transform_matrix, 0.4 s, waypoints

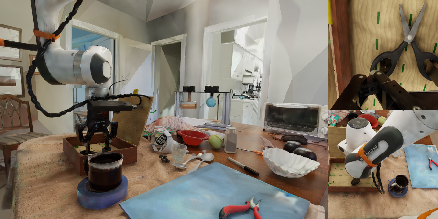R 392 184 33, -2 0 -100, -100 -1 2, 60. Camera 166 -401 233, 68 73 -9, 74 -68 3
matrix: 0.013 -1.000 -0.020 0.392 -1.000 -0.013 -0.003 0.184 0.002 0.020 -1.000 0.033; gripper: 0.060

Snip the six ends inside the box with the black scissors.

matrix: 0.014 -1.000 -0.015 0.389 -1.000 -0.013 -0.021 0.171 0.021 0.016 -1.000 0.037; gripper: 0.061
